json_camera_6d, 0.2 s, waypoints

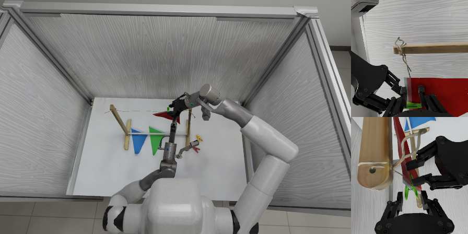R -24 -35 945, -63 20 75, -20 89 -40, 33. L 1 -9 973, 15 -98 14, 4 14 99, 22. Camera 1317, 0 -40 -92
{"right": {"position": [-0.024, -0.035, 0.945], "rotation": [0.752, 0.403, 0.522, -0.200, 0.894, -0.402], "gripper": 0.033}, "left": {"position": [0.001, -0.009, 0.973], "rotation": [0.988, 0.143, -0.056, 0.036, 0.143, 0.989], "gripper": 0.022}}

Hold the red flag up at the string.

{"right": {"position": [-0.014, -0.041, 0.929], "rotation": [0.753, 0.401, 0.522, -0.202, 0.895, -0.397], "gripper": 0.034}, "left": {"position": [-0.001, 0.005, 0.973], "rotation": [0.988, 0.143, -0.057, 0.036, 0.143, 0.989], "gripper": 0.024}}
